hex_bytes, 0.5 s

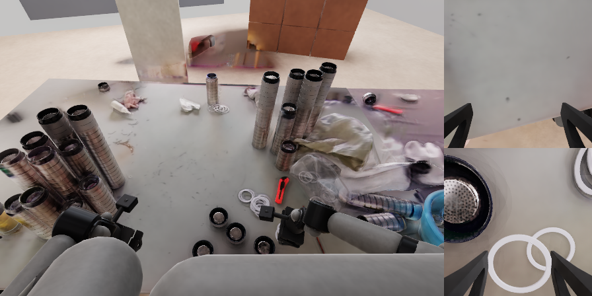R 202 726 300, -16 98 7, 33 -1 95, 56. L -279 640 246, 7 97 23, 95 1 -30, 84. Base. Camera 771, 0 72 69, 100 0 0

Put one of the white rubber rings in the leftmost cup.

9E86C96867F89308306EA80080080080080080011A800800800
